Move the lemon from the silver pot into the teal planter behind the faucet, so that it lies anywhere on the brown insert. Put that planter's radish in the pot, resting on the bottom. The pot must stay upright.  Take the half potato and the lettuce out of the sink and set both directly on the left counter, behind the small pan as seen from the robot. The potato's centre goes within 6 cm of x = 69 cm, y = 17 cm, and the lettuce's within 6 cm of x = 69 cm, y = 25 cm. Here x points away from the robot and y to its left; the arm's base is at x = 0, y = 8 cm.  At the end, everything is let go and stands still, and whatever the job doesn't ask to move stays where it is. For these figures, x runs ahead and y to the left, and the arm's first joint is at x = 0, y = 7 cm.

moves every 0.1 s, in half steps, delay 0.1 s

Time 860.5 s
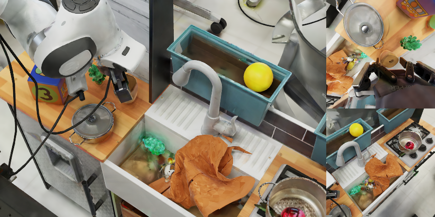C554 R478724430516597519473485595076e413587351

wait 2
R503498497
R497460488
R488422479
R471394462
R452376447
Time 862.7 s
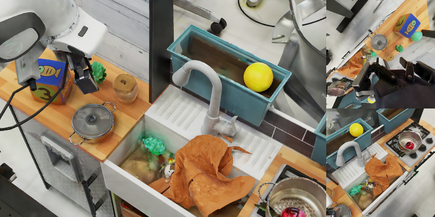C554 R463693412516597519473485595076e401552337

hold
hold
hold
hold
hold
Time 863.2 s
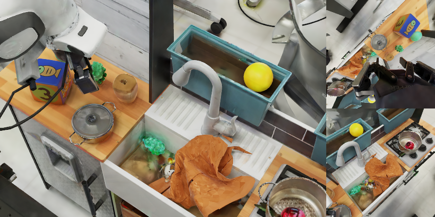C554 R463693412516597519473485595076e401552337

hold
hold
hold
hold
hold
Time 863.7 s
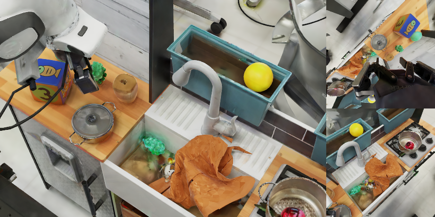C554 R463693412516597519473485595076e401552337

hold
hold
hold
hold
hold
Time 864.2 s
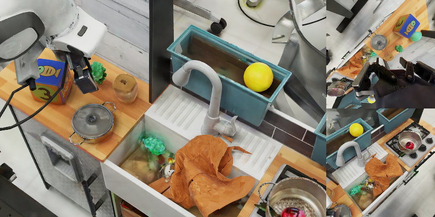C554 R462693412516597519473485595076e401552337

done
